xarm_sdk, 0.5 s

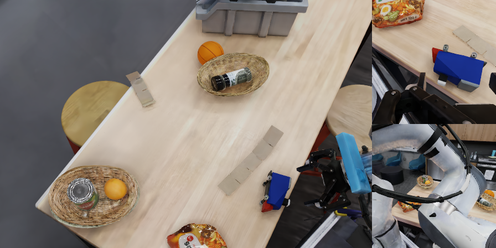R 185 -173 97, 50 57 -65, 75 -66 0, 88. Camera 148 269 997, 36 -35 -87, -70 -72 0
arm.set_servo_cartesian([184.8, -173.0, 97.1, 180.0, -49.4, 49.0])
arm.set_gripper_position(849)

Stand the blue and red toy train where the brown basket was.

arm.set_servo_cartesian([162.3, -195.7, 80.4, 179.8, -52.1, 40.8])
arm.set_gripper_position(845)
